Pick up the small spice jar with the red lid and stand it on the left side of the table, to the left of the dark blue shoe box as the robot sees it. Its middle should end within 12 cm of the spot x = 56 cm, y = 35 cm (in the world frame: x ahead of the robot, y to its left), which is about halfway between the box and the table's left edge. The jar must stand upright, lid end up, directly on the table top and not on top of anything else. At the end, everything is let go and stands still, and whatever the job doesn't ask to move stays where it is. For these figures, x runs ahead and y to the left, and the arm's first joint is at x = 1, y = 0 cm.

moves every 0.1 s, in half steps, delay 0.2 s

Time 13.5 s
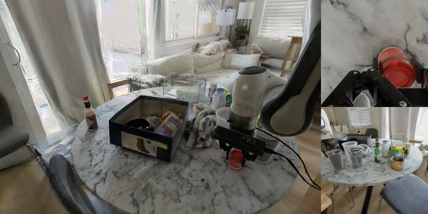C527 R565625377504600505421500562049e604464331

R501502498500498500460
R501502498500500500460
hold
R501482498
R501462498
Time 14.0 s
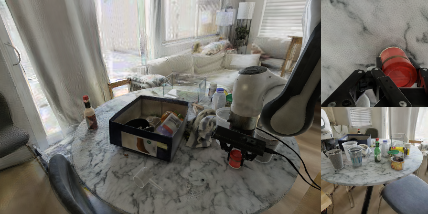C527 R565625377504600505421500561044e604464330

R501434498
R507406496
R517402494503496495490
R520406489503496495490
R520432482503496495490
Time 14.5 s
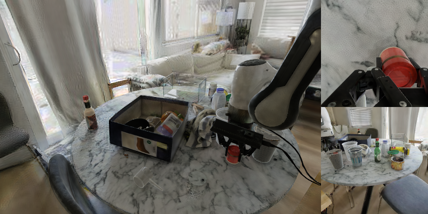C527 R563619378502600504422499563044e604462324

R520458480501496496490
R520476480
R516486481
R514490484
R512490484
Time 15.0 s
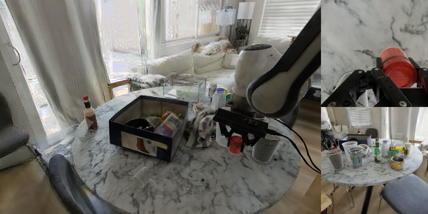C527 R564610379502600507422498562044e608459311

R510488489
R506490492
R503492495
hold
hold
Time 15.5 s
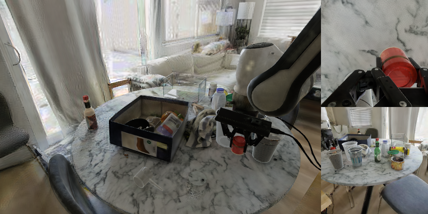C527 R565609377504600505421500561044e609459308

hold
R499504502
R499504502
R499504502
R499504502
R499504502
R499504502
R499504502
R497480503
R495456503
R478416502500498500490
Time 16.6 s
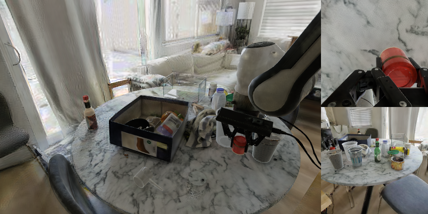C527 R566609376504600506421500561044e609459306

R463382499502494499490
R424368495502482501490
R396368490502470501490
R366396485502460501490
R347426484500452500490
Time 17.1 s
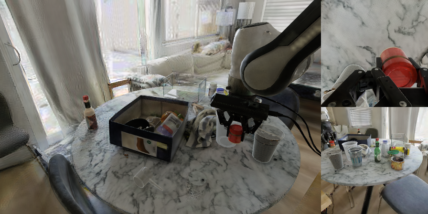C527 R559595377504600505418501558044e612459298

R334460483498446501490
R327484487498442499490
R324502492497438497490
R321510497495434495490
R318512498495432495490
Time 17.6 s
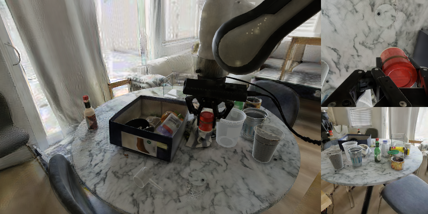C527 R530582372500600509404498528044e610459299

R314510501495432497490
R314510501497434497490
R312512501497434497490
R314524499497436497490
R314536499497438497490
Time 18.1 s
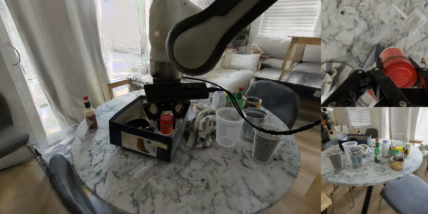C527 R498582370497600508401499485044e596463318

R325568502499444496490
R336596503499448496490
R365632504499458496490
R390658508499466496490
R425664513501478498490
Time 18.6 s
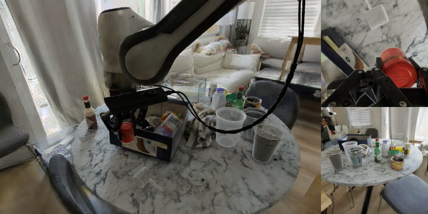C527 R468589367495600506414499450044e579475335

R446662514504488499490
R460638514504494501490
R470616512505496503490
R474584511507498502490
R478564510507498504490
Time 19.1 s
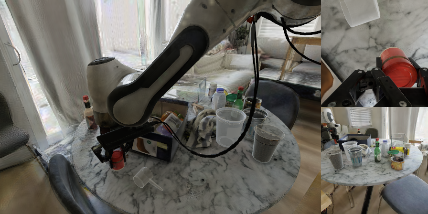C527 R459616366498600502420499440044e564492345

R482538509507500504490
R484524508507500504490
R486514508509500502490
R487514507509500502490
R489514507509500502490
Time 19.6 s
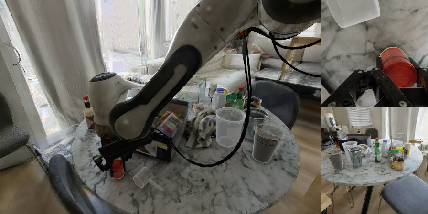C527 R458625367497600502420499440044e561498347

R489514507509500502490
R491514504507502502540
R494512502504502501540
R498512501500502500540
R499508502500500500536
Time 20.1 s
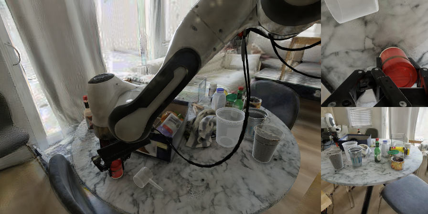C527 R457625368496600505421500439048e560499346

R499480502500500500526
R499454502500500500517
R500414500500500500507
R507382496
R516366490
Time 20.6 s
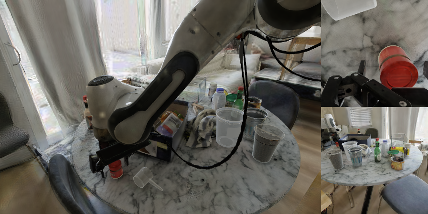C527 R455625369495600506420500440088e559499345

R523364486495498495500
R529402484494498493500
R533442483494496493500
R535474483494496491500
R536492480492496492500
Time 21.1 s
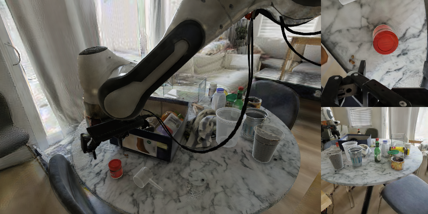C527 R452606370493599509419499441088e563491342

R534492481492496492500
R532490481492496494500
R527486485495496495500
R520486489
R513488493
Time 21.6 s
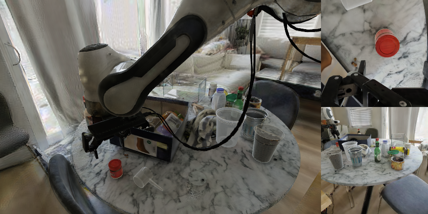C527 R454606369495600506420500441088e565490342

R505494497
hold
R498504501
R497504503
R495504503
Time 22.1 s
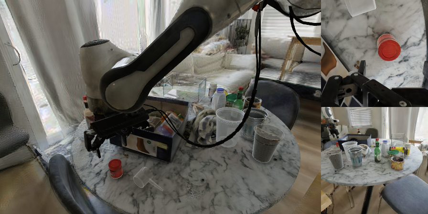C527 R457603367496600505420500440088e566488341

R495502503
R494502502
R494502502
R494502502
R494502502
R494502502
R494502502
R494502502
R494502502
R494502502
R494502502
R494502502
R496502501
R496502501
hold
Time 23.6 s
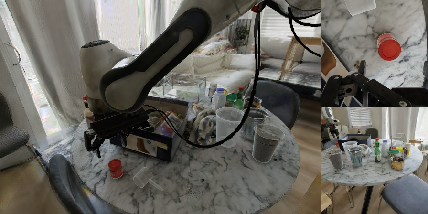C527 R457604368496600505420500440088e566488342

done
